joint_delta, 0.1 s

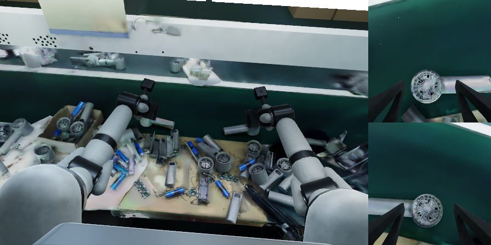R joints -30 20 -15 -71 20 46 -7, 659 -245 87, 68 7 -73, 24 -96 12, 71. L joints -30 12 -14 -70 18 49 -1, 659 199 82, 67 -6 -74, -20 -98 -10, 72. Camera -24 10 758, 68 3 -73, 8 -100 3

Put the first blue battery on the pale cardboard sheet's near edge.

R504588443410502508449503 L510575453379529558490501
